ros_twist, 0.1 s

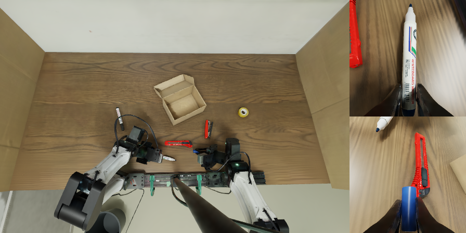R 137 -116 44, 30 77 -56, 87 1 49, 15. L 122 101 22, -9 -57 -81, -97 25 -7, 15. Camera 38 33 903, 32 -4 -95, -1 -100 3

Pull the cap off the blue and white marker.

right_twist: {linear: {x: 0.002, y: 0.002, z: 0.003}, angular: {x: 0.02, y: -0.05, z: 0.02}}
right_gripper: {position: 0.000}
left_twist: {linear: {x: 0.000, y: 0.000, z: 0.000}, angular: {x: 0.00, y: 0.00, z: 0.00}}
left_gripper: {position: 0.000}
